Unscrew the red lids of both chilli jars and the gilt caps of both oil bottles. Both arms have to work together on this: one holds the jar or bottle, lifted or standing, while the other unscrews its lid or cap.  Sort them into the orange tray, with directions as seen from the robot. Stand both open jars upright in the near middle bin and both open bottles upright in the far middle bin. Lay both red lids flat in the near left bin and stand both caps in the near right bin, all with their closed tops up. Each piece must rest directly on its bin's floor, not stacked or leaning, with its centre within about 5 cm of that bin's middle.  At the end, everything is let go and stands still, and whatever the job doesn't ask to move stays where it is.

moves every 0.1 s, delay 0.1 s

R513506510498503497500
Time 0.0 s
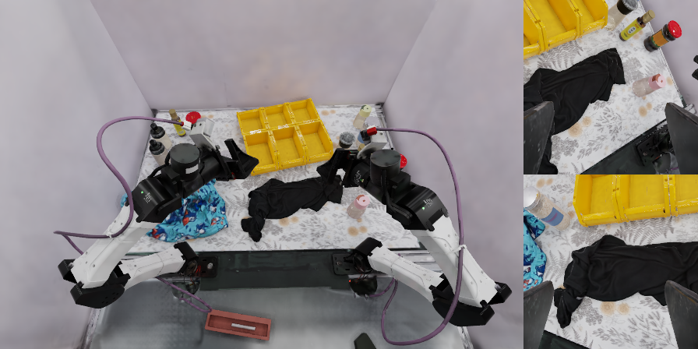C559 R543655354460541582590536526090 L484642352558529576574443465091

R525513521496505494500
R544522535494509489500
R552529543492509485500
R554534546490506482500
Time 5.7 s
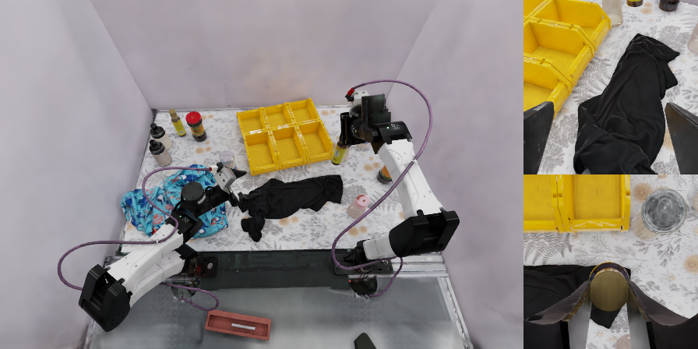C559 R557672392479568570596501528028 L487681355584501555555500416091

R419495465504470500490
R419497466504470501490
R420496467505470501490
R420497468505470502490
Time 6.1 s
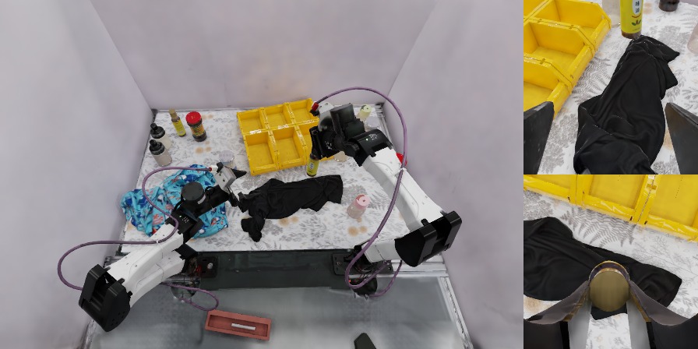C559 R531674379458570558582501557028 L487681355584501555555500416091

R418499471505470503490
R420501476505472503490
R423500479505474504490
R437494485506479505490
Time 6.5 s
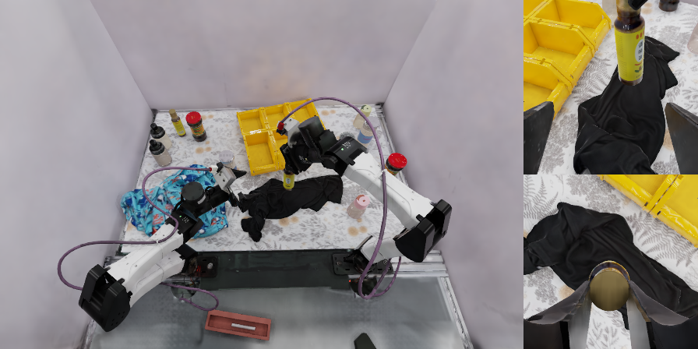C559 R509680368445572542562502578028 L487681355584501555555500416091

R449485490507483507490
R466476499508489508490
R477471505509494508490
R483471507509496508490
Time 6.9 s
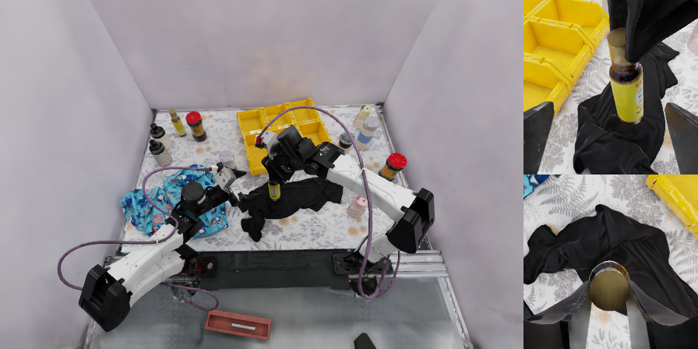C559 R499683363440572534552503586028 L487681355584501555555499416091

R486473506508497507490
R487475505507498507490
R487475505507498507490
R489478505506498506490
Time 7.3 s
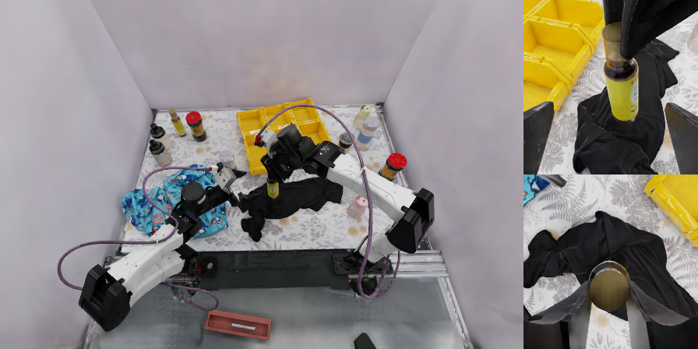C559 R498680364438570535551502586028 L487681355584501555555499416091

R492484503505498505490
R496492501503499502490
R499498499
hold
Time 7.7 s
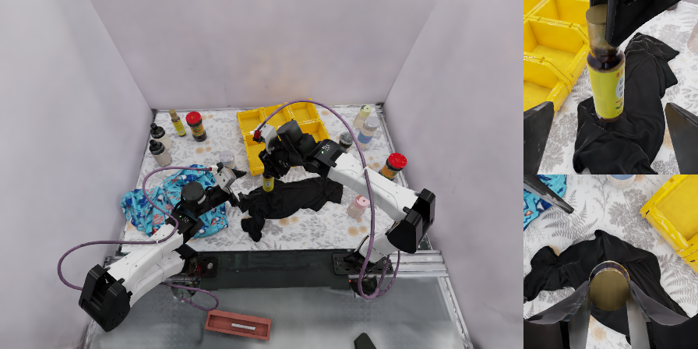C559 R496676365435566537550500587028 L487681355584501555555499416091

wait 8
L507504506
L513508511
L521510517500500498492
L525510521500500498492
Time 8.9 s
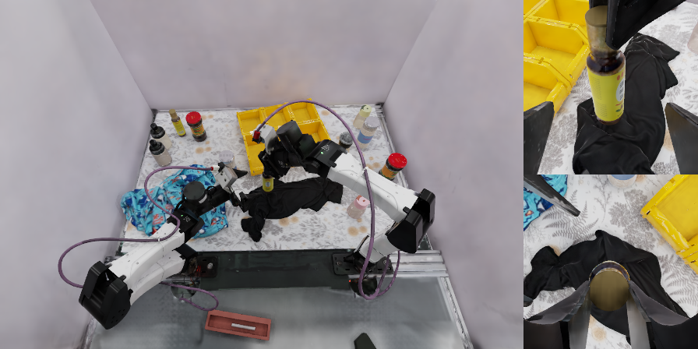C559 R496676365435566537550500587028 L490685357584504554554498416089

L526500521503499496489
L525489520505499494495
L522475518508498492492
L520469518508498491495
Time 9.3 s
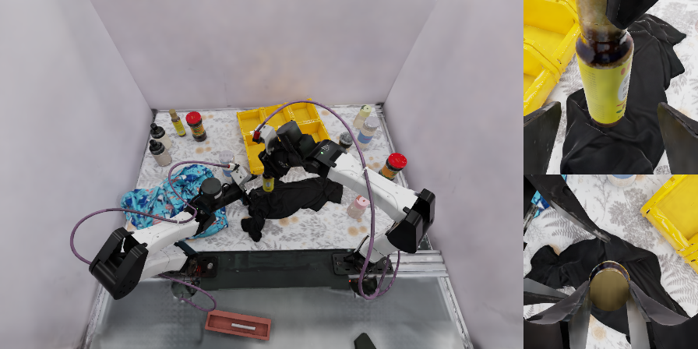C559 R496676365435566537550500587028 L497695361584511553553496416078

L514467514508498491500
L510469511507499492500
L506473508506499493494
L506475507505500494494
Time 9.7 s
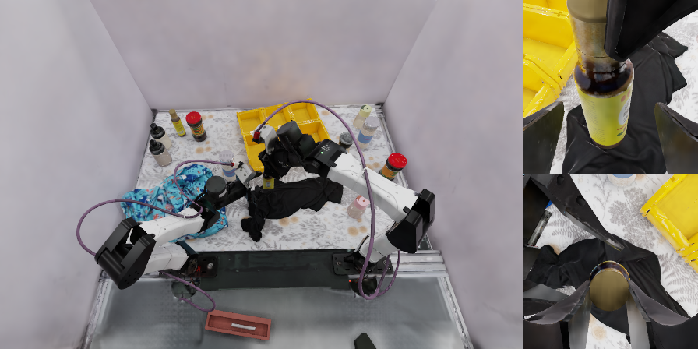C559 R496676365435566537550500587028 L499692363584507554554497416073

L506477506504500495485
L506478506504500495489
L505480505504500495460
L503488503502500497460
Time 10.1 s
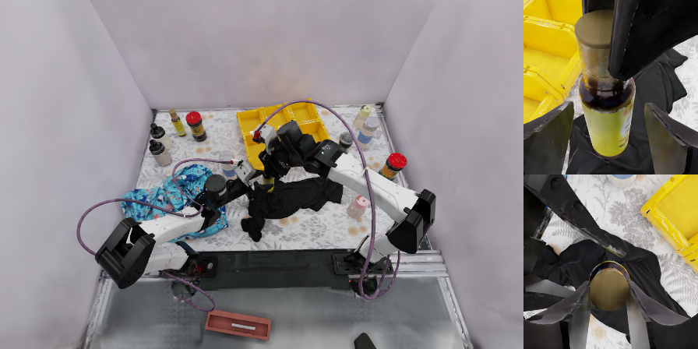C559 R496676365435566537550500587028 L500687364584502554554498416050

L501496501500500499460
L500499500500500500462
L500499501500499500462
L500499500500499500462
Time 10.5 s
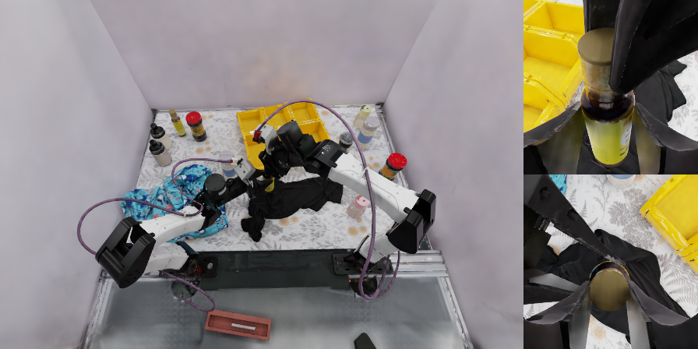C559 R496676365435566538550500587028 L500687365584501554554498416039

R499501499499494500490 L500499500500505500490
R499501499499489500490 L500499500500509500490
R498502497499477501490 L500499499500520500490
R496502495498467501490 L500499498500529499490
R495504492498458500490 L500501495500537499490
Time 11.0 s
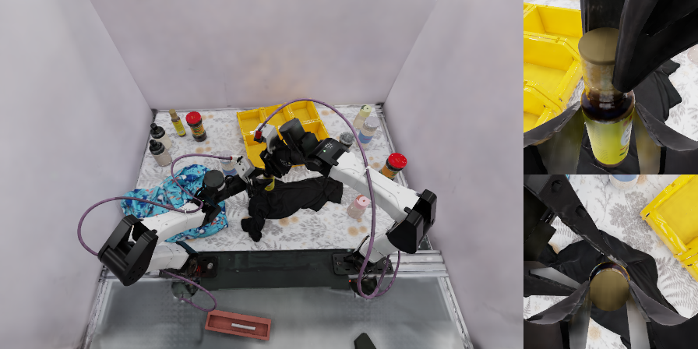C559 R497674366430564531540499592028 L501685366590500543543499410039

R495508489497452499490 L499504491500540500490
R495510484495451499490 L499505485499542500490
R496510480494451500490 L499505481499542501490
R496510478493458501490 L498504480499536501490
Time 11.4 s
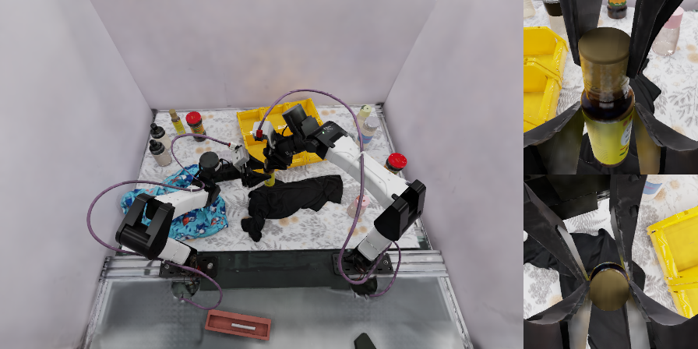C559 R497674368426567505504496600028 L501685368599498511511499401039

R496510478493465502490 L497504479499530501490
R496508479492475502490 L497504480499521501490
R497507483493484501490 L497502484499514501490
R496501487493489502490 L497503489499508501490
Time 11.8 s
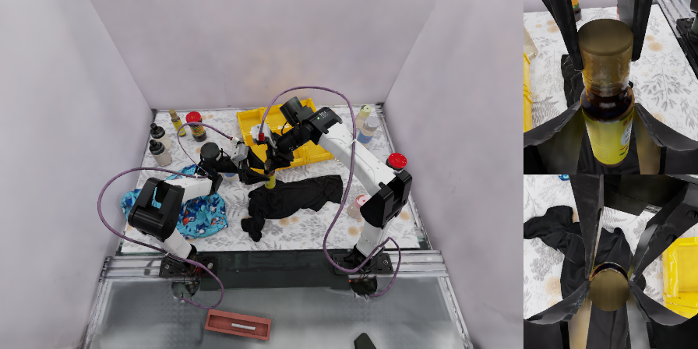C559 R497673365427567486479497598028 L501686365599498489489498401039

R495497491493493501490 L497504492499505501490
R495493494493495500490 L497506495
R496493495492496499490 L498507495
R496495495491496498490 L498508495
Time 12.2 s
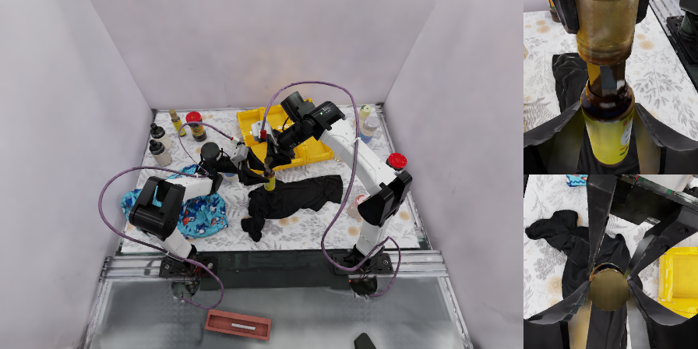C559 R496665365425564487476492597028 L501687364599498486486497401039

R499498492489496497490 L498508495
R501504490487497495490 L498508495
R502510489486497495490 L498508495
R502516489486498494490 L498508495
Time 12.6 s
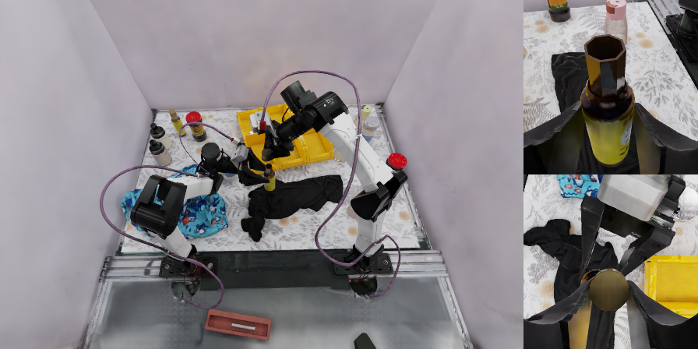C559 R495658365423563487475490596028 L501687365599498486486498401039

R502520490486498494490 L497507495
R501521491487498495490 L497507494
R500521493488498495490 L497506494
R500520493488498496490 L497507494
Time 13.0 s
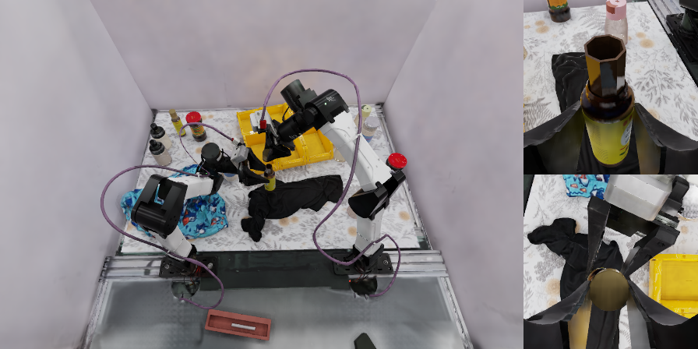C559 R496658364424564485475492597028 L501687365599498485485499401039

R499520493489498496490 L497506495
R499518495490498496490 L498506495
R500513496493499497490 L498505497
R501507496496499498490 L499503499
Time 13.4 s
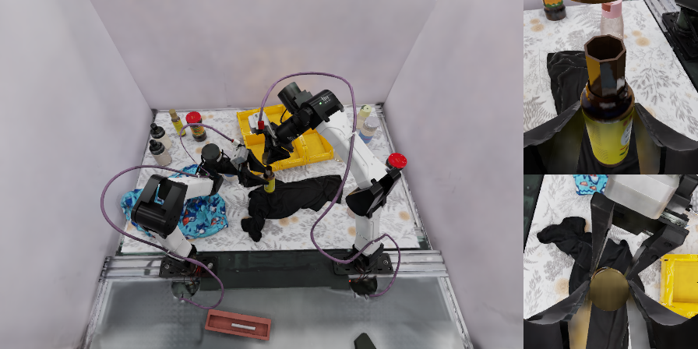C559 R495663363427565479474502596028 L500689363599498484484497401039

R501500497
R501498498
R501498499
R501498500
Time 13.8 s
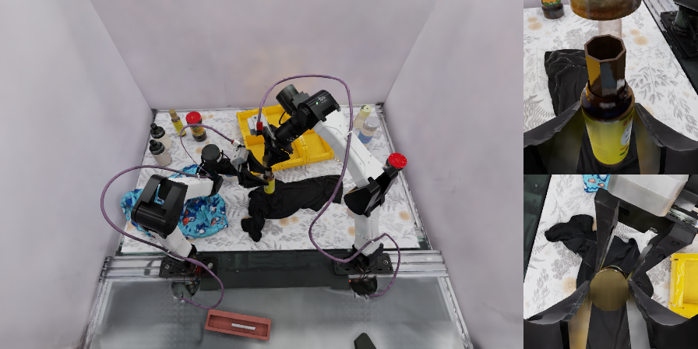C559 R496664363428565477473504596028 L500689363599498484484497401039

R501498500
R501498500
R501498500
R501498500
hold
R500498500
R515498509501507501490
R529498518501515501490
R549500534501527501490
R560498548503535501490
R557507560504541501490 L502492514500491500490
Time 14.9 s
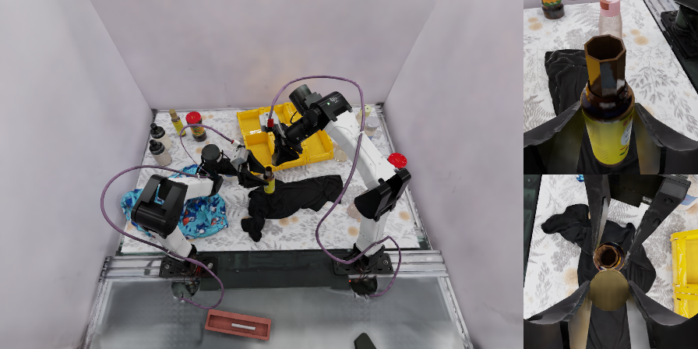C559 R508665368424565490491505599028 L500689363599498484484497401039

R550518568504545500490 L504483529500483500490
R542530573502547499490 L507471553501470499490
R538532578503548499490 L510456571504460499490
R538530583505550499490 L512451588506454499490
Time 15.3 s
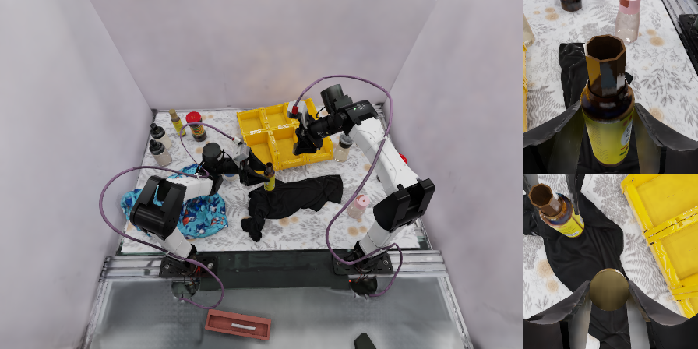C559 R523673385428566520532506595028 L501687373600500503503493400039

R540527584506551499490 L513454594506451499490
R543525584507552500490 L513466596505452499490
R545525585507553500490 L511478599503453500490
R546532585506553500490 L509489602502453500490
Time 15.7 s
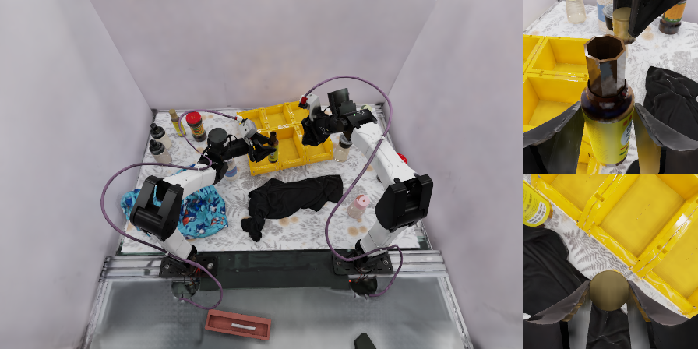C559 R533682404445566550569502573028 L506678398590501544544498410039

R546540585504553500490 L507490602503453500490
R540547579503546500490 L505483599505454499490
R534549573503540500490 L505474597508455498490
R523545563504528500490 L505474589509460497490
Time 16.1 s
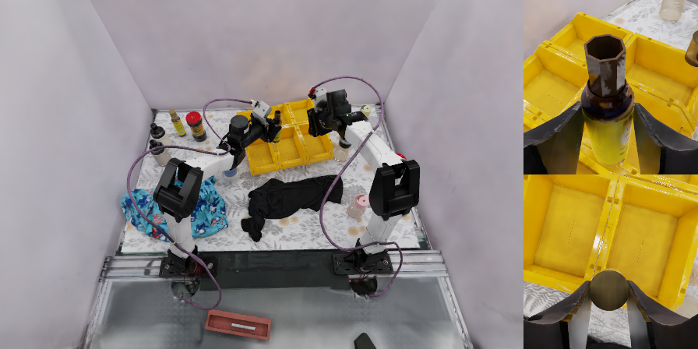C559 R542696424470568567592502540028 L509684428564508577577499436039

R513538556506520500490 L504479582509465496490
R507522547508513500490 L502490567508476496490
R505509542510510500490 L502498554507485496490
R504497533510508500490 L501497538507491497490
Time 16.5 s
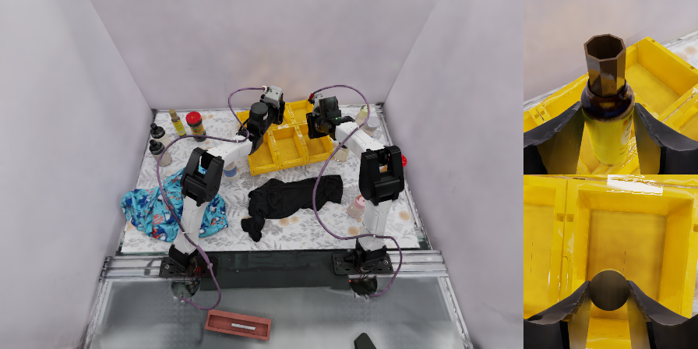C559 R544711432478570567595502530028 L512689451541507591591502458039

R504492528509507500490 L501488529507495496490
R505491523508506500490 L500474519509497495490
R505492520507506500490 L501462512510498494490
R505495519506506500490 L502456507511499493490
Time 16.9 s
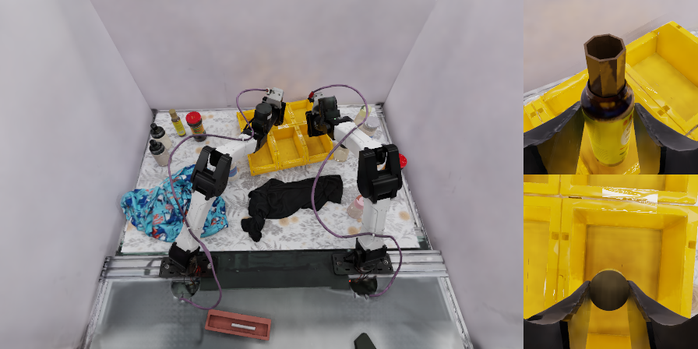C559 R544710435478568570596501529028 L512698456538511592592503462039

R505496517505506500490 L503456506511499493490
R505497515504505500490 L503457506511499493490
R504498510503504500490 L503458505511499494490
R503498505 L503461505510499494490
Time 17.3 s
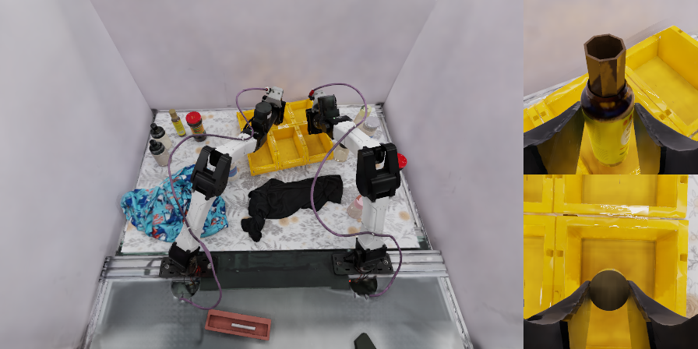C559 R544710439481565573597500525028 L512694457538508592592503462039

R502498502 L502470503508500495490
R502499501 L502480501506500496490
L502488500504500498490
L501493499
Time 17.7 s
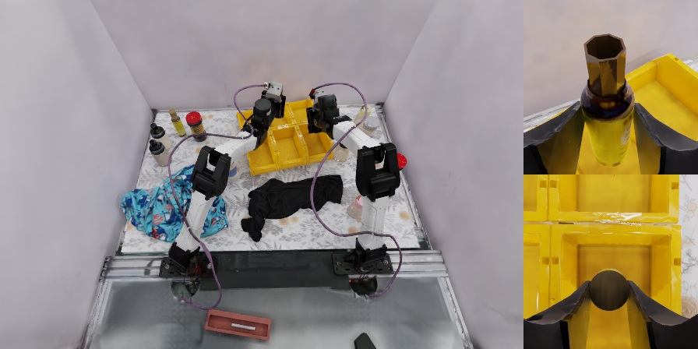C559 R545709440482564575597500523028 L512688458537500593593502463039

L501496499
R499501499 L501498499
R499501499 L501499498
R499501499 L501500498
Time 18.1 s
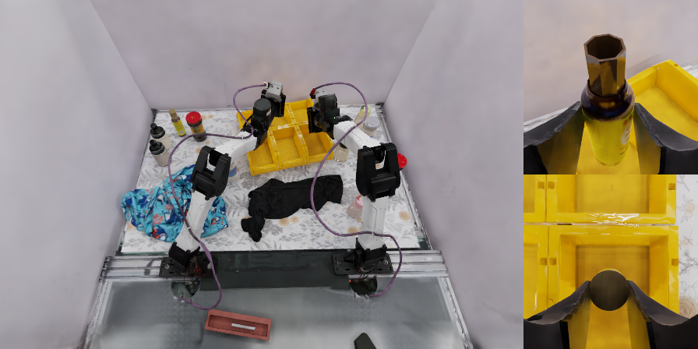C559 R545709440482564575597500523028 L512687458537499593593502463039

R498501498 L501500498
R499501498
R499501498
R499501498
R499501499
R499501499
R500502499
R501509498 L503504506
R503516498 L504507513499501499490
R504531498499501500490 L506518520
R504547497 L509534526
R504558496 L506562524495500501490
R504560497 L503581520493500502490
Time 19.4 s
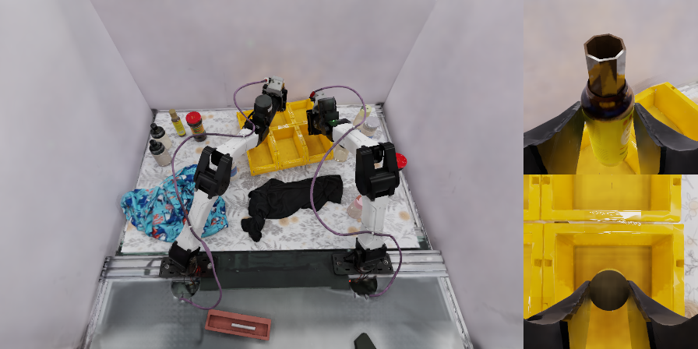C559 R545718439482565574597500523028 L515684463537493593593501463039

R503544499 L500581515493500502490
R503529502 L499567514496500501490
R502514502503501500490 L497544511
R502507501503501500490 L497526509
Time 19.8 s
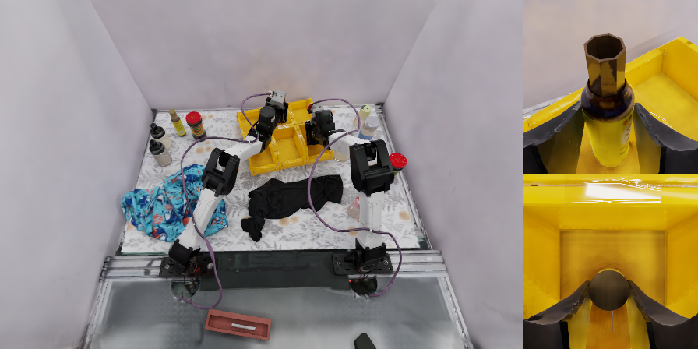C559 R545728439482566573597500523028 L516707466537502593593502463039

R503507498 L496511508502500497490
R503509496 L496505507502500497490
R503510495499501500514 L496507507
R503510494499501500512 L495510507
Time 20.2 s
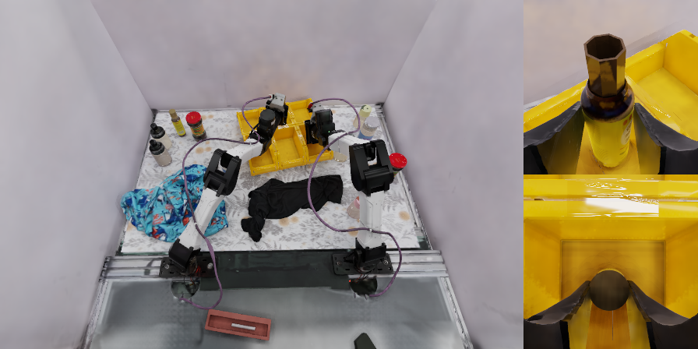C559 R545728440482564575597500523028 L516707466537500593593502463039

R503509495499501500511 L495511507499500499514
R503505497 L495511506499500499508
R503488497 L495510505499500499527
R503474494 L497516503497501500517
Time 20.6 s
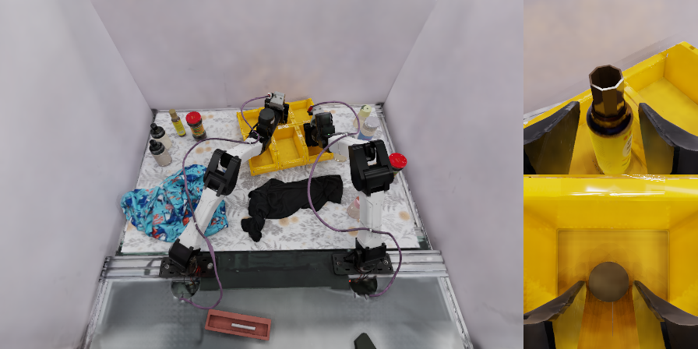C559 R546730439482565574597500523039 L515702468536493593593501464051

R504455488 L495522489493501502527
R505435483 L492522476492501503514
R506416479502500500505 L486509458491501504522
R506406476502500500505 L481481446493501503513
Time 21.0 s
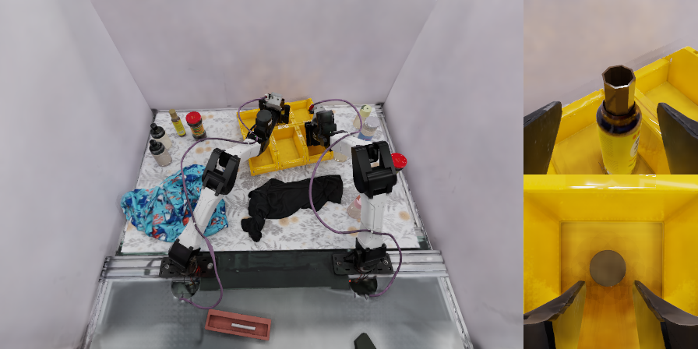C559 R547721435483566573597500523039 L512709464536498593593501464081

R507404472502500500514 L480440442498501500509
R508404468501500500511 L480415442
R507411455501494501518 L466423449500500499500
R505418444502488502511 L451449454494498502500
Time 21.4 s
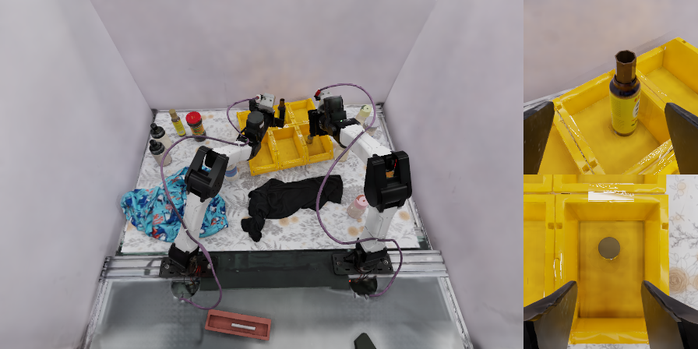C559 R548696428482564575597500523055 L504683448536493593593500464090

R501434429504477504516 L435490469486497505500
R495448419506467505509 L418522484479496508500
R490467409506459505514 L410542493475495509500
R485475408506453506508 L411551493473496509500
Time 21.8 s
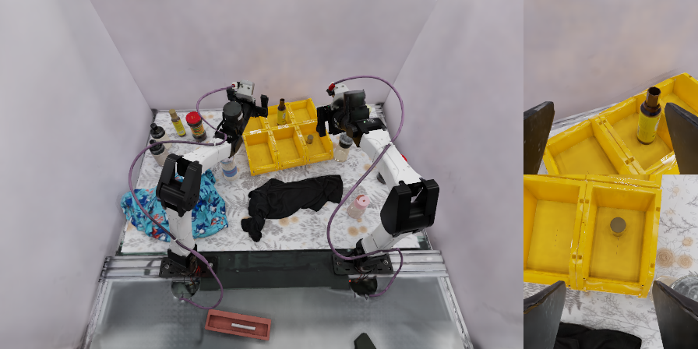C559 R552678408465557574591502541072 L480668444530493595595500470090

R480477409508450506514 L417550489472498508500
R478477407509448507509 L422544486473500506500
R478480414508452507511 L422540484474500506500
R478483420506456507506 L422539484474500505500
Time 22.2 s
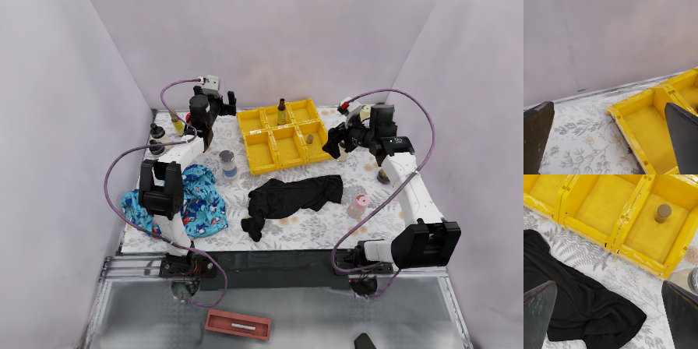C559 R551671385436549559568500574087 L450671445522507597597499478090

R481490442503468506500 L423536484475500505500
R484495460500478505500 L424529486476500504500
R487495475500486505500 L425525486477501504500
R490494482500491504500 L426528486477501503500
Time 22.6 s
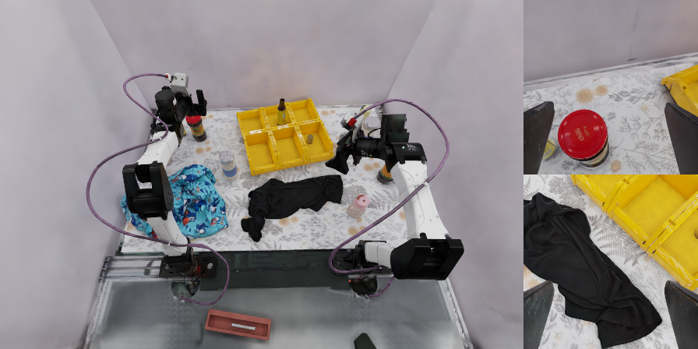C559 R548670375423546545550499587090 L421670444515518597599501484090

R492493485500494504500 L430543490475501503500
R493494486499495503500 L433560493472501501500
R494494488499496503500 L458578501473502499500
R496495491499497502500 L481587506476504498500
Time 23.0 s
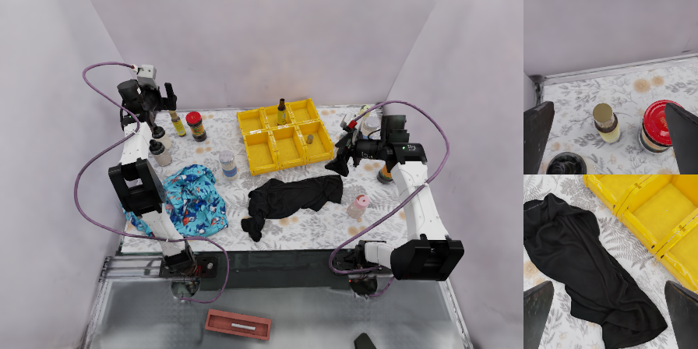C559 R547669372420544541546501589090 L395670446509527596599504490090

R498496496 L504582505480505497500
R499497499 L514570504484505497500
R500497501 L516548499488504497500
R501497503 L515533496491504498500
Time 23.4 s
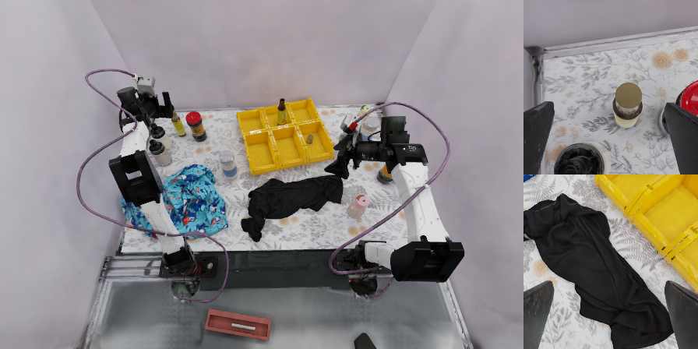C559 R546669370419544539544503590090 L392686450510536593599502489090

R501497503 L513527495492504498500
R501497503 L512528494491503498500
R501497502 L513529493491503498500
R501499502 L513529493491503498500
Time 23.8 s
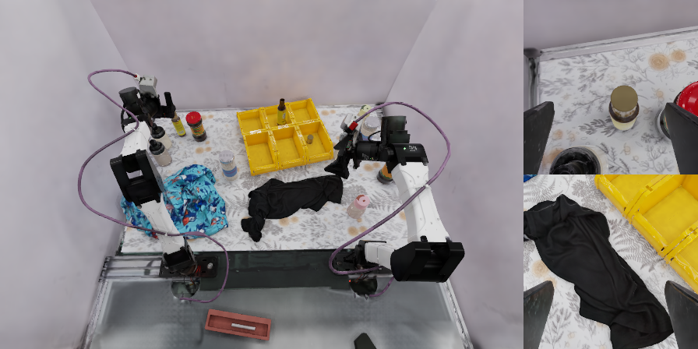C559 R546668370419543539544502590090 L393685450510535593599502488090

R501500502 L510529493491503498500
L509528493491502497500
L506526493491501497500
L503519494494501498500
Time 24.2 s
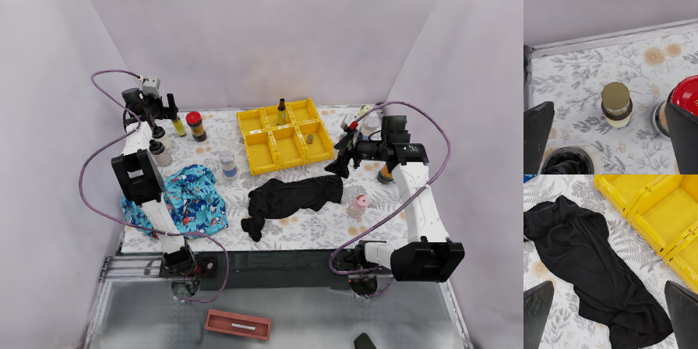C559 R546668370419543539544502590090 L395690449513540591599500486090

L500508496497500499500
hold
L500495500
L500494501
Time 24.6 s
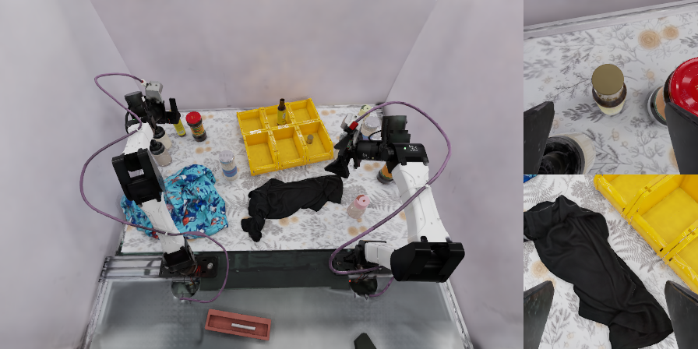C559 R546668370419543539545502590090 L396694448514543589599499486090

L500494501
L499494501
L499494501
L499494501
L500494501
L500495501
L500495501
R493502491499500498500 L500500509502500500491
R486502481499499497500 L501506516502500501491
R474503464498498494500 L502512521502500501483
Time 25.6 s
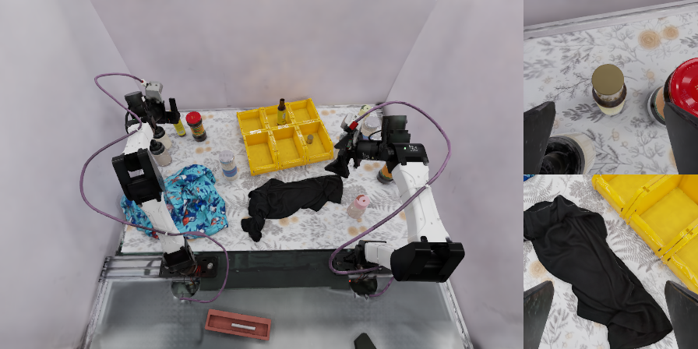C559 R546668370420544540545501589090 L396694448514543589599499485082

R465505448496497493500 L501519525501500501489
R462510440494498492500 L500519522501499501483
R464515441491500491500 L497515518501498501490
R473518453490503491500 L495505513502498501493
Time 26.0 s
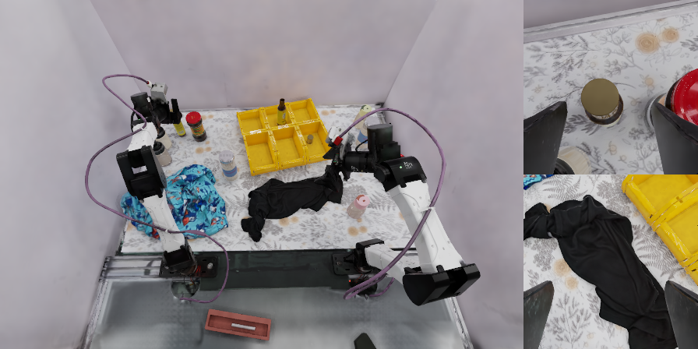C559 R532665352419548533535495594090 L398701453516544588599498483063

R480520465490506491500 L494498511503497501500
R493520482491508493500 L494494510503497501492
R501519493493509495500 L495495509503497501492
R506516499495507496500 L494496508502497501485
